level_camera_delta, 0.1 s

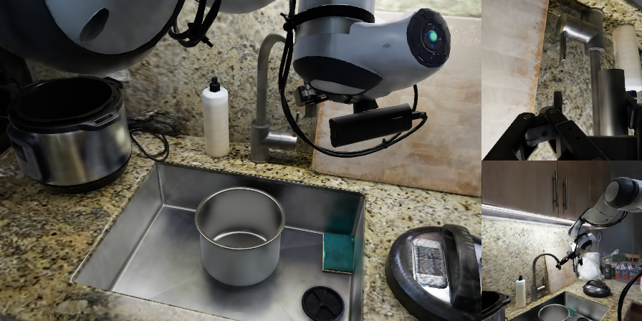R 144 385 733, -25 62 74, -94 3 -34, 59. Camera 787, 0 59 81, 100 0 0

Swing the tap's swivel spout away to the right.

R541502522500496503501
